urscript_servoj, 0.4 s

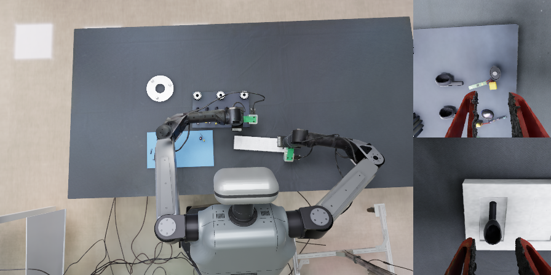R joints 15 124 -49 -28 -83 -96, 317 -275 47, 1 1 -100, 10 99 1, 28. L joints -26 174 -86 24 77 6, 434 -52 89, 12 -22 -97, -99 8 -14, 22. Camera 170 116 1482, 13 -1 -99, -4 -100 0
servoj([0.2570, 2.1620, -0.8553, -0.4809, -1.4509, -1.6746]) # right
rq_move(172) # right
servoj([-0.4518, 3.0449, -1.4942, 0.4188, 1.3399, 0.0997]) # left
rq_move(188) # left

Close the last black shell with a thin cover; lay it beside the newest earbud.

rq_move(170) # right
servoj([-0.4522, 3.0448, -1.4998, 0.4122, 1.3482, 0.1010]) # left
rq_move(189) # left
